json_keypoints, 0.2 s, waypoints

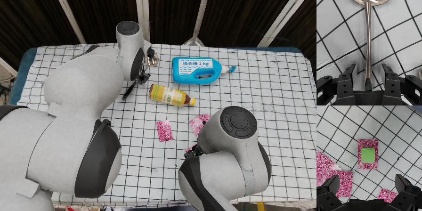R 346 -143 142, 0 0 -100, -56 83 0, 85. L 661 118 18, 0 1 -100, -47 -88 0, 38. Camera 231 5 841, 35 1 -94, 6 -100 1
{"right": {"points": [346.3, -142.8, 261.9, 375.9, -185.9, 141.8, 316.7, -99.3, 142.0]}, "left": {"points": [660.9, 117.2, 138.1, 647.0, 92.3, 18.0, 674.3, 143.3, 18.2]}}

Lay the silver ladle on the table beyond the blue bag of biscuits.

{"right": {"points": [346.2, -142.7, 261.9, 375.9, -185.8, 141.8, 316.6, -99.1, 142.0]}, "left": {"points": [661.4, 118.4, 137.7, 647.5, 93.4, 17.7, 674.9, 144.3, 17.8]}}
